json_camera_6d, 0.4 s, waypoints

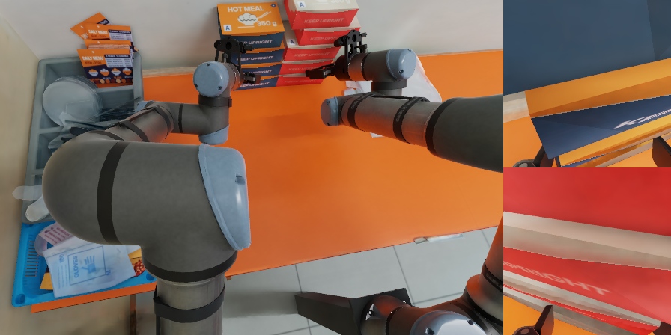R 219 -334 925, -51 -25 82, 83 -39 40, 86. L -38 -301 886, 18 -34 92, 98 16 -13, 87. Camera 770, 9 -38 -92
{"right": {"position": [0.219, -0.334, 0.925], "rotation": [-0.222, -0.888, -0.402, 0.831, -0.388, 0.399], "gripper": 0.086}, "left": {"position": [-0.038, -0.301, 0.886], "rotation": [0.101, -0.928, -0.358, 0.978, 0.158, -0.134], "gripper": 0.087}}

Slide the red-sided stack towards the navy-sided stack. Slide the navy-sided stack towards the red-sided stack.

{"right": {"position": [0.251, -0.352, 0.880], "rotation": [-0.222, -0.888, -0.402, 0.830, -0.389, 0.400], "gripper": 0.087}, "left": {"position": [-0.055, -0.312, 0.836], "rotation": [0.102, -0.928, -0.358, 0.978, 0.159, -0.135], "gripper": 0.088}}
